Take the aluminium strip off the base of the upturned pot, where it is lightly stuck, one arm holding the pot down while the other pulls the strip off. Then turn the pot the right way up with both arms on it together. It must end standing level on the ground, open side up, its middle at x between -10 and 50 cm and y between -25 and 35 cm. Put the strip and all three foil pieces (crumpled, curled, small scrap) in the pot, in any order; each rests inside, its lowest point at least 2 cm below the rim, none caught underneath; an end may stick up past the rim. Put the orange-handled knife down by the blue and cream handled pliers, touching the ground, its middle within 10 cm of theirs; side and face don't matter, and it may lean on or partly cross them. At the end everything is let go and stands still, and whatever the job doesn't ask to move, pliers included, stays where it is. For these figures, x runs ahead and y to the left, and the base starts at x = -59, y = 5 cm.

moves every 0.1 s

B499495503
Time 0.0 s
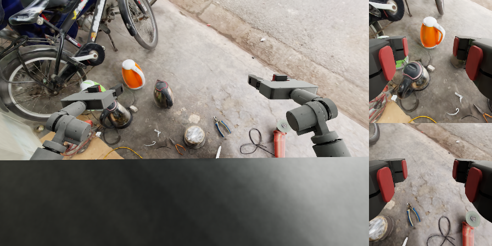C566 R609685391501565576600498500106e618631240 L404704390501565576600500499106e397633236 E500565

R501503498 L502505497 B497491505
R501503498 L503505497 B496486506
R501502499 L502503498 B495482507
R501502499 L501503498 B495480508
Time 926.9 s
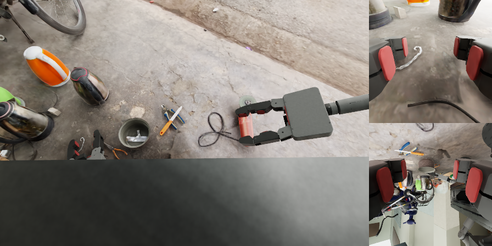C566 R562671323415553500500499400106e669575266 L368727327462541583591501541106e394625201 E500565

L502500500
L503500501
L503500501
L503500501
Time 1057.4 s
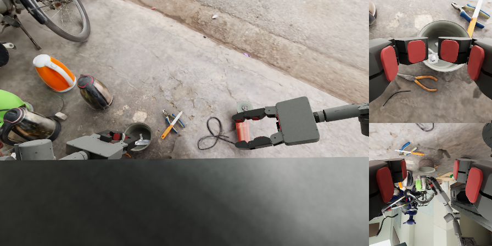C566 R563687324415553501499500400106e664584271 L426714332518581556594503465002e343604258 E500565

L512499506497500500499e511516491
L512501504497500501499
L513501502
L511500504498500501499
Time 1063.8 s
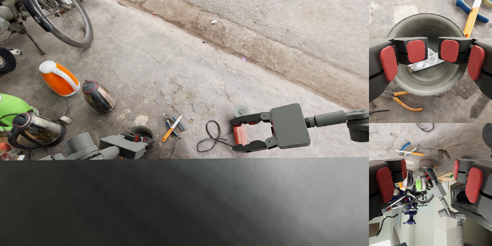C566 R561699321415553501499500400106e654592270 L438744334516586549593503464013e367624246 E500565

L501500500500500500513
hold
L500500500500500500512
L500499500500500500511
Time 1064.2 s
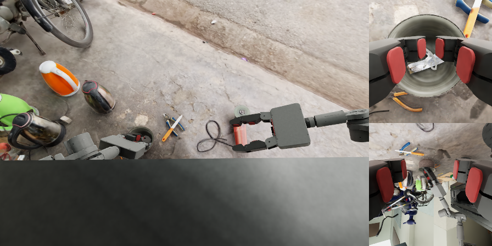C566 R561699321415553501499500400106e654592270 L438744334516586549593503464022e367624246 E500565

hold
hold
hold
L500500500500500500510
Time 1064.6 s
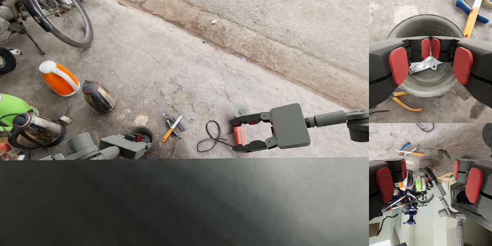C566 R561699321415553501499500400106e654592270 L438744334516586549593503464012e367624246 E500565

L500500500500500500512
L500499500500500500509
hold
hold
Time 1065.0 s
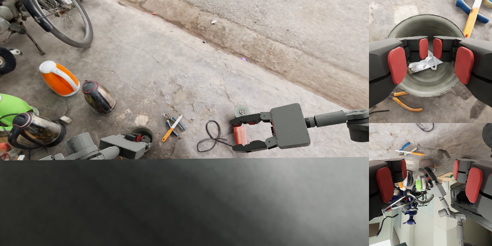C566 R561699321415553501499500400106e654592270 L438744334516586549593503464014e367624246 E500565

hold
L500500500500500500508
L500500500500500500512
L500500501500500500512
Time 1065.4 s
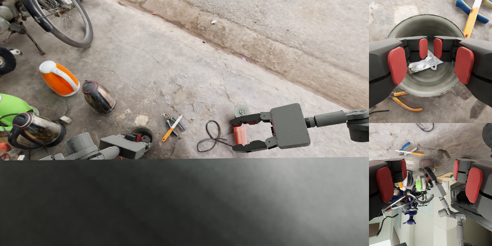C566 R561699321415553501499500400106e654592270 L438744334516586549593503464017e367624246 E500565

L500500501500500500510
hold
hold
hold
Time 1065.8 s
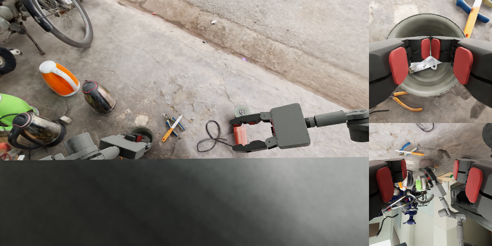C566 R561699321415553501499500400106e654592270 L438744334516586549593503464007e367625246 E500565

L500499500500500500510
L500499500500500500512
L500500500500500500509
hold
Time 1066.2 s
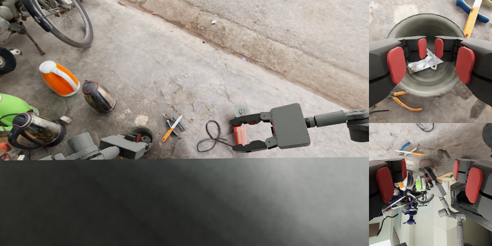C566 R561699321415553501499500400106e654592270 L438744334516586549593503464016e367625246 E500565

hold
hold
L500499500500500500510
L500500500500500500512
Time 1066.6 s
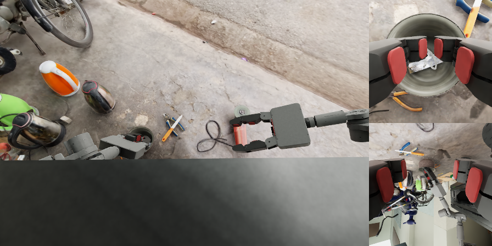C566 R561699321415553501499500400106e654592270 L438744334516586549593503464021e367625246 E500565

L500500500500500500508
hold
hold
hold
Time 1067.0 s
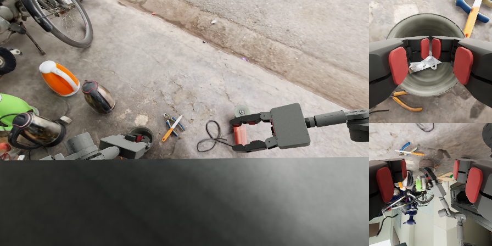C566 R561699321415553501499500400106e654592270 L438744334516586549593503464009e367625246 E500565

L500499500500500500508
L500499500500500500512
L500500500500500500512
L500500500500500500507
